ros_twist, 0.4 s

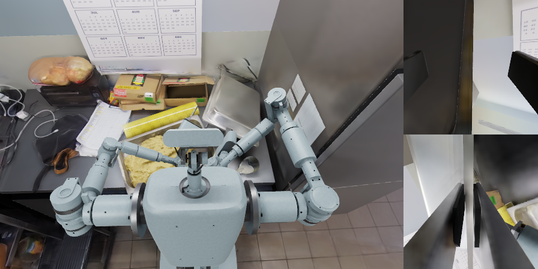R 447 -164 249, 91 -20 -36, -26 40 -88, 8. L 590 -46 223, 83 -48 30, 37 86 34, 88. Camera -198 -9 1271, 52 -2 -85, -2 -100 1

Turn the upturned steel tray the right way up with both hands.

right_twist: {linear: {x: 0.000, y: 0.000, z: 0.000}, angular: {x: 0.00, y: 0.00, z: 0.00}}
right_gripper: {position: 0.000}
left_twist: {linear: {x: 0.005, y: -0.031, z: 0.064}, angular: {x: -0.15, y: -0.16, z: 0.01}}
left_gripper: {position: 0.088}
